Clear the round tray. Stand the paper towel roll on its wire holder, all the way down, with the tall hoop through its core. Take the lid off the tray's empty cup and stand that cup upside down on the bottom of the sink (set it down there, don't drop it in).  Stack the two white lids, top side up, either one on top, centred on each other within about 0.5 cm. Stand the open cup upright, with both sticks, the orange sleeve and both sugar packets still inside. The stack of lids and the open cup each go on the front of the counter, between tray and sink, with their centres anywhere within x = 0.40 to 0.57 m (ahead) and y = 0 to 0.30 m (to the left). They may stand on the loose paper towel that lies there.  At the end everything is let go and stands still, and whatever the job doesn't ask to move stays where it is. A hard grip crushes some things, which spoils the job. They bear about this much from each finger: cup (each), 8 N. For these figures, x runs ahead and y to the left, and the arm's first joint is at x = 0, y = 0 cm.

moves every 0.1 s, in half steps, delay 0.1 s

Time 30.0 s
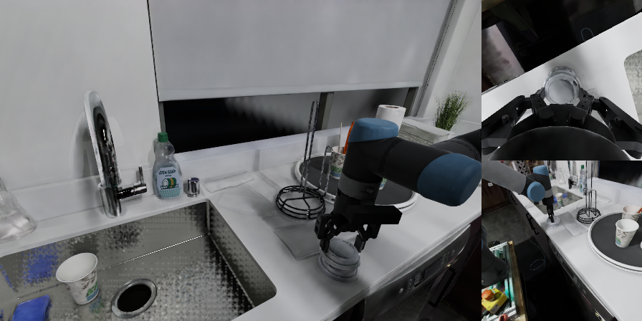C524 R564604354500600500400500496071

R502504489
R503502491
R501502496
hold
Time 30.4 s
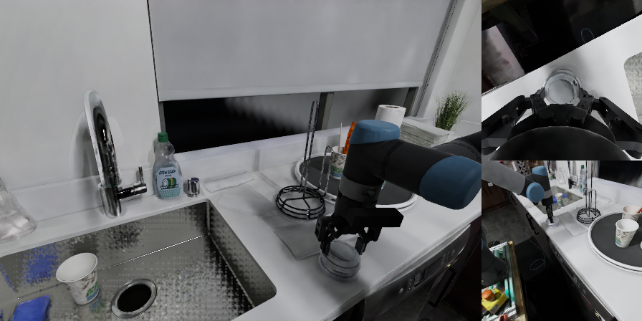C524 R564605353500600500400500496071

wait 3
R500512502
R500524502
R500536502
R500534500
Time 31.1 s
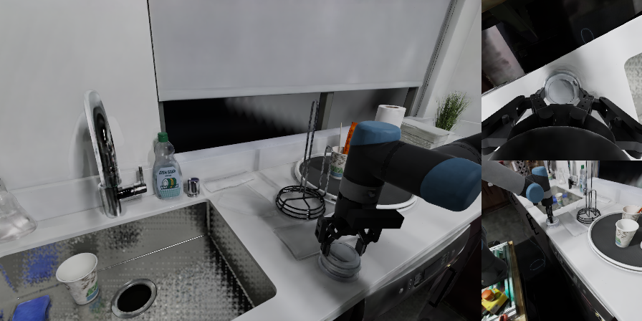C524 R564606353500600501400500496071

R502530500
R502522500498500500514
R502514498498500500514
R502510498498500500514
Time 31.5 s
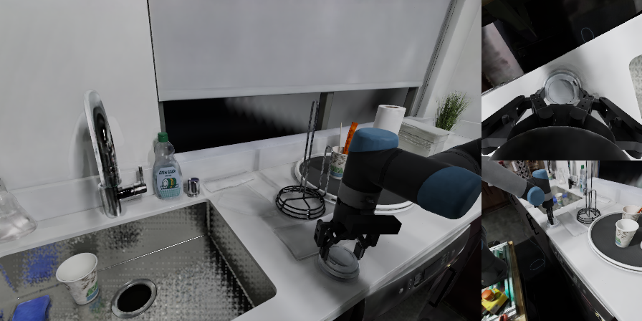C524 R564609353500600501400500496071

R502508500500500498514
R502506500500500498507
R502506500
R502504500
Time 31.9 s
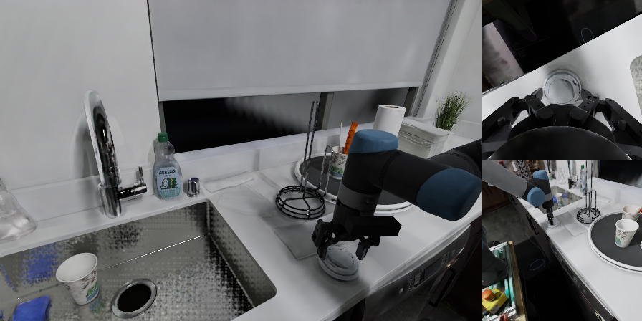C524 R564609353500600500400500496085

hold
hold
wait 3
R505452507
R511404516
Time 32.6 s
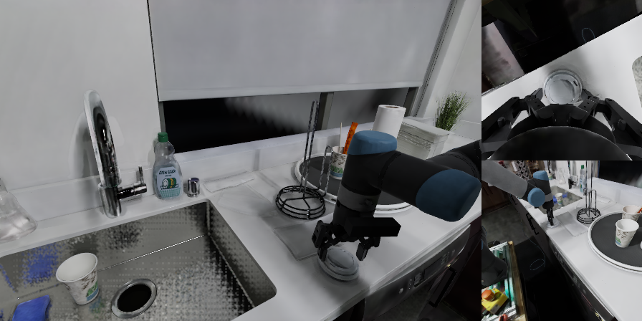C524 R564610353500600500400500496085

R524362533
R532330549
R527360544
R535352551
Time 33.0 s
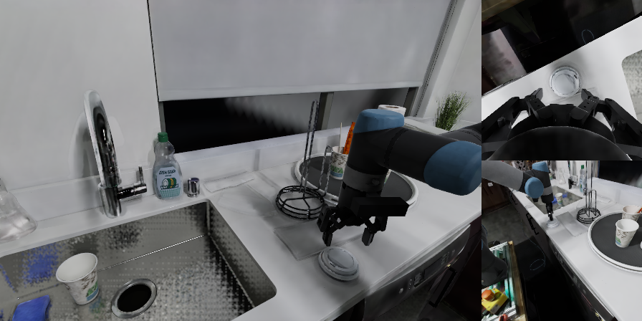C524 R567595356501600499400501496085

R537346555
R543330562
R535360551
R537352553
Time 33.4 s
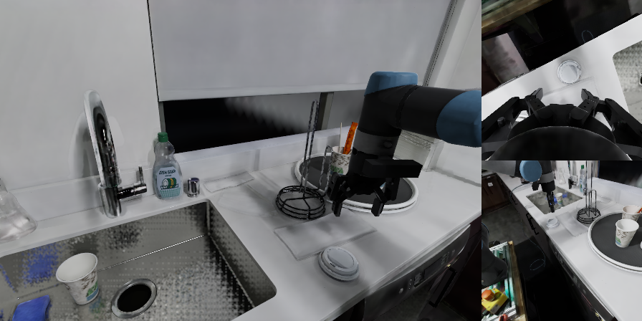C524 R570581361501600499400501496085

R539346554
R544330560
R534360549
R526396536
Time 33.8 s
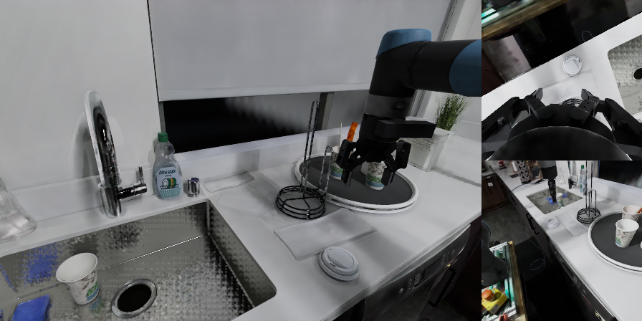C524 R575564367501600499400501496085

R516434524
R508460515
R506476509
R503482506
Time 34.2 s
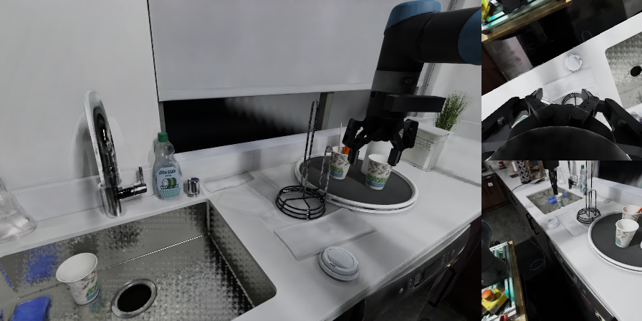C524 R577556370501600499400501496085

R501486504
R501490504
R500496502
hold
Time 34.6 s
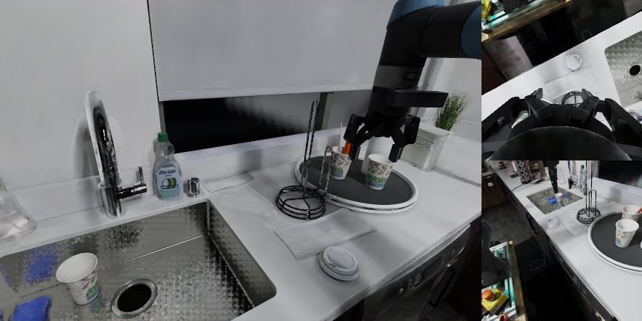C524 R578553371500600500400500496085

hold
R498504498
R498504498
R500504498
R500504498
R500504498
R500504498
R500504498
R500504498
R500504498
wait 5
R500502500498500502500
R501508496493502505500
R502514489485504510500
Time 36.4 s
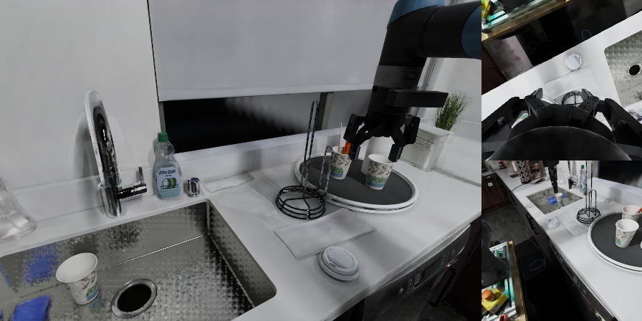C524 R577554371500600500400500496085

R503524481474508516500
R502530473465514524500
R501532467455520532500
R496530464448526539500
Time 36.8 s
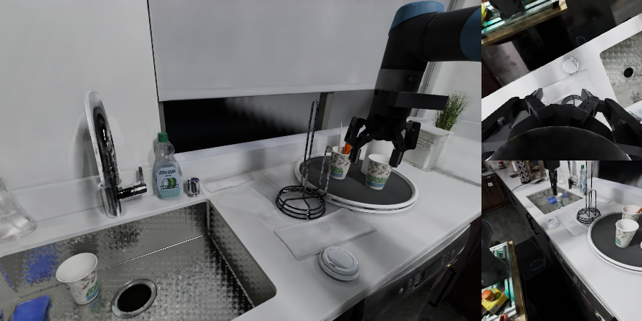C524 R577556369494599491400494499085

R492522465441532548500
R489510469436540557500
R485494482433550564500
R484476501433560572500
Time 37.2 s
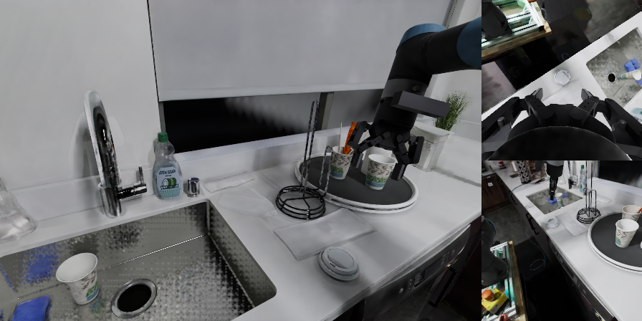C524 R577559364473592470404477515085

R484456525431568576500
R491440556434578582500
R504424588437588583500
R524416622441596585500
